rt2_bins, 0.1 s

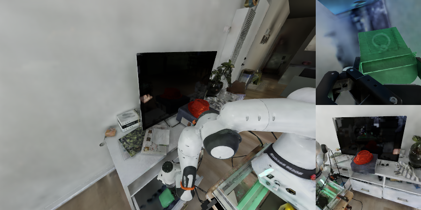R 313 -232 187, -16 13 -98, 12 99 11, 81. Camera 579 -36 1157, -40 -75 -53, -89 45 4

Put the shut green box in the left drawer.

0 128 128 128 128 128 128 0
